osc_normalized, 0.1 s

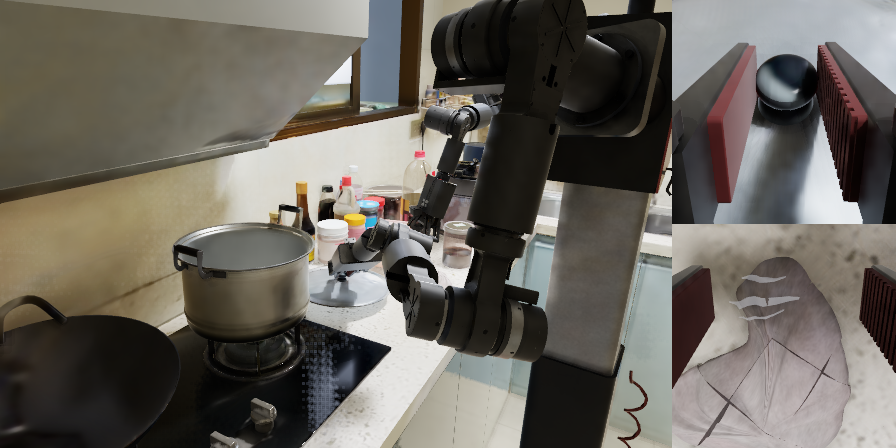R 359 -39 43, 19 26 -95, 78 -62 -1, 60. L 461 141 36, 61 -55 -57, -67 -74 0, 25. Camera -176 1043 529, 56 -77 -31, -81 -59 0

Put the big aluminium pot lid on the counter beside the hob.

[0.000, 0.000, 0.000, 0.000, 0.000, 0.000, -0.45, 0.001, -0.003, -0.024, 0.000, 0.000, 0.000, 1.00]
